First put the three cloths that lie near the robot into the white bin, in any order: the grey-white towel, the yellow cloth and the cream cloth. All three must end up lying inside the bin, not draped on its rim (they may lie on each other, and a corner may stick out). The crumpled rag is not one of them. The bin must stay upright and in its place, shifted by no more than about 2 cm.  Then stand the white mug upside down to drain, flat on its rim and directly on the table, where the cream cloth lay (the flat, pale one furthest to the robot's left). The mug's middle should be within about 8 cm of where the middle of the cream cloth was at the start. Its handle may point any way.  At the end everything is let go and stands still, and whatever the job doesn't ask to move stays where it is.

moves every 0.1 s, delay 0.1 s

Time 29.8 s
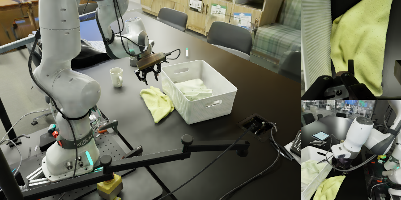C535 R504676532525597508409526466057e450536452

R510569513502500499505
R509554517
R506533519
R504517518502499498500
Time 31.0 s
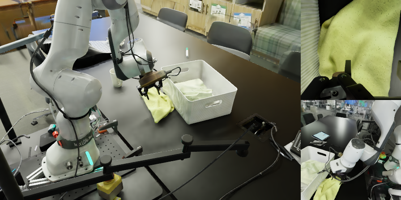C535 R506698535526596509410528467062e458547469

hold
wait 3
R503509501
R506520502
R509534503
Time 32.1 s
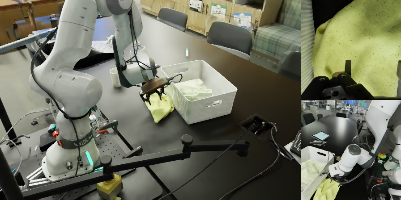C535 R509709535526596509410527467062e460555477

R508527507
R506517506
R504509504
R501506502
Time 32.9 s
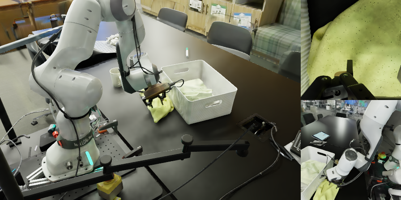C535 R512717537526596509410528467053e462562483

R499504501500500501460
R499502501500500501464
R501501500500501500473
R500502499500500500477
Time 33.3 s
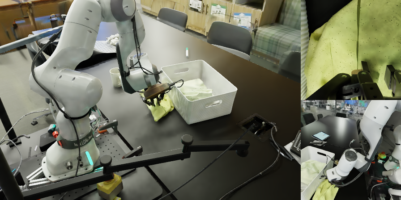C535 R511717537526596509410528467024e462563483

R500501499500500500477
R500501499500500500477
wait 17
R494487496
R488474494
R481455492
R476438490
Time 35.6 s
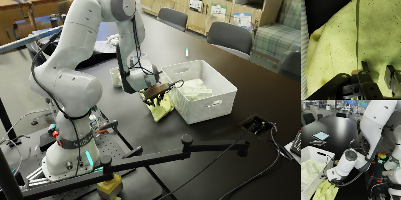C535 R511717537526596510410528467024e462561482

R476420489
R478408487
R483397485
R486391482498500501490
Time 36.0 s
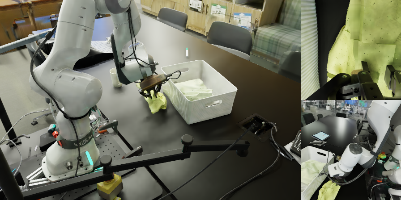C535 R507701539526596511410528468024e458550472

R487389480
R486389479498499502490
R484391478498498502490
R483394479498498502490
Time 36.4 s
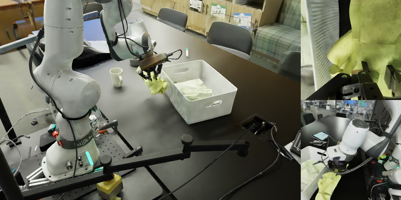C535 R507672539526596510409528469024e451536453

R502410484498498504490
R521425491498498505490
R548453501497497507490
R566477510497497508490
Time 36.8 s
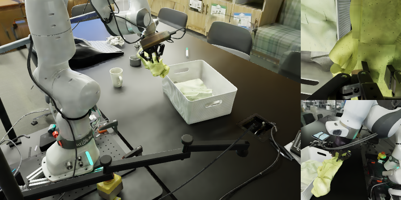C535 R511646537525596510409527469024e443531440

R577495517497497509490
R581505524497497510490
R582508529497497510490
R582506533498497510490
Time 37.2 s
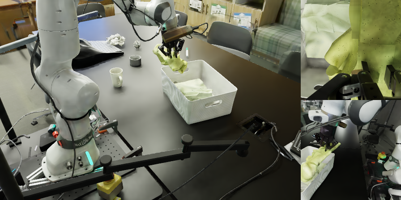C535 R535643539520598508407521469024e452535447

R580503534499497510490
R578500535499496510490
R565497532500496509490
R553495531500496508490
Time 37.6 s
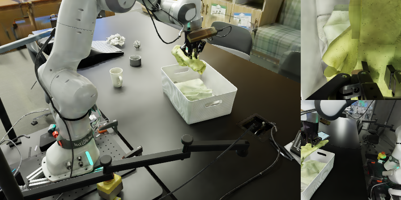C535 R560647544514599505406515468024e468547460

R529507526501496507490
R510518522501496506490
R497536518501496506490
R490547515501497506490
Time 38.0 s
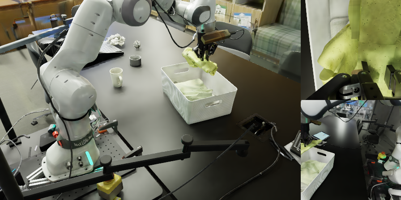C535 R573653547510599503406511468024e478559468

R490552514502497506490
R492553513502497505490
R493550513503497504490
R494546513504497503490
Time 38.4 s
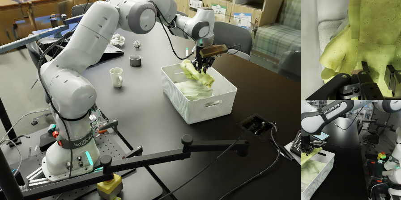C535 R572673548507600500406507467024e483567472

R494535514504497503490
R494525513504497503490
R494508514504498503490
R494495514504498502490
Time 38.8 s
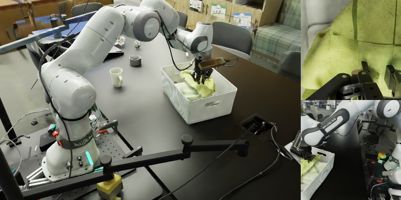C535 R572688547506600500406506467024e486574474

R494487514504498502534
R493484513504498502534
R493484512504498502534
R492485512504498503524
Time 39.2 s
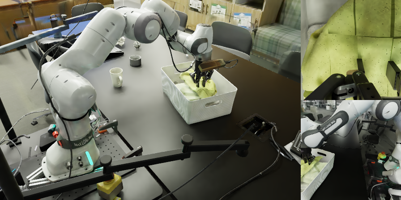C535 R572690548507600500406506467039e486576475

R492487509503498502514
R493490504502498502500
R494493500
R495496497
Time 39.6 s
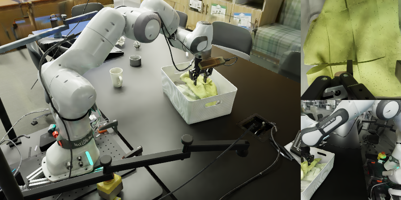C535 R572687552506600504406507466058e486575475

R495499495
R496501495
R497502496
R498501497
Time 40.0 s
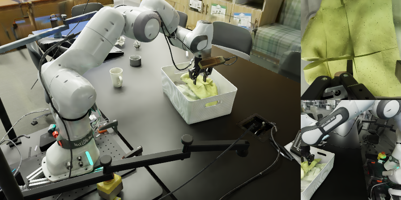C535 R571686551505600504406506465058e486574474

hold
hold
hold
hold
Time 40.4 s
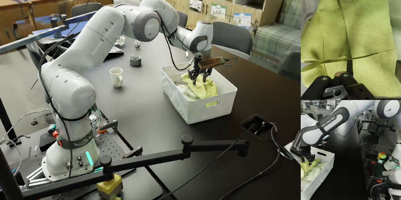C535 R570686551504600504406505465058e485574474

hold
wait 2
R501484500
R501468501
R492445505501496500500
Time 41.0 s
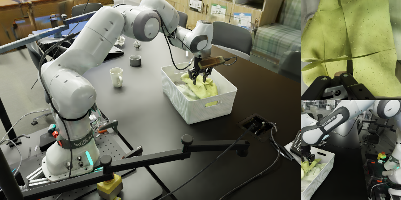C535 R570685551504600504406505465058e485573474

R484428509501491500500
R463440519502481502500
R445459525502472503500
R433483530503466503500
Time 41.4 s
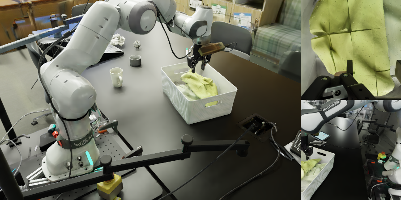C535 R565667556503600507411506455058e481565471

R429498531503463503500
R430505531503462503500
R433505532504461502500
R436503533505461502500
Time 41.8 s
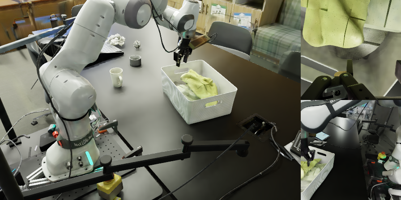C535 R542664567494599510434504425058e477559470

R437501534505461502500
R438501534505462502500
R438501534504462502500
R438502534504462502500
